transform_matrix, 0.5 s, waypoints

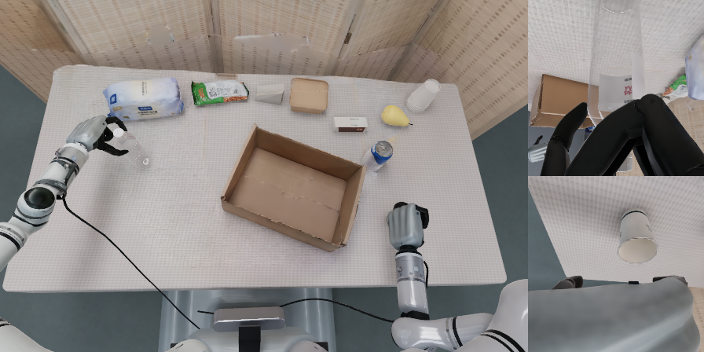R 313 -433 150, 13 -63 -77, 98 20 0, 87, tips -3 84 135, -11 156 142, -18 80 87, -32 84 75, -49 86 65. L 528 362 155, 16 -75 -64, 98 20 0, 56, tips 21 87 127, 42 134 145, 31 82 79, 47 86 69, 60 82 57. Camera 148 4 969, 33 -4 -94, 2 -100 4
right matrix: -0.155 0.980 0.128 0.313 0.750 0.200 -0.631 -0.433 -0.643 -0.002 -0.766 0.150; gripper: 0.087; thumb: -0.003 0.084 0.135; index: -0.011 0.156 0.142; middle: -0.018 0.080 0.087; ring: -0.032 0.084 0.075; little: -0.049 0.086 0.065
left matrix: -0.128 0.979 0.156 0.528 0.629 0.202 -0.751 0.362 -0.767 0.002 -0.642 0.155; gripper: 0.056; thumb: 0.021 0.087 0.127; index: 0.042 0.134 0.145; middle: 0.031 0.082 0.079; ring: 0.047 0.086 0.069; little: 0.060 0.082 0.057

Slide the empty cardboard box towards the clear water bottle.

right matrix: -0.156 0.979 0.128 0.314 0.748 0.202 -0.632 -0.433 -0.645 -0.002 -0.765 0.151; gripper: 0.101; thumb: -0.004 0.081 0.137; index: -0.010 0.160 0.142
left matrix: -0.132 0.979 0.156 0.528 0.628 0.204 -0.751 0.363 -0.767 -0.001 -0.642 0.155; gripper: 0.077; thumb: 0.022 0.083 0.131; index: 0.041 0.139 0.145
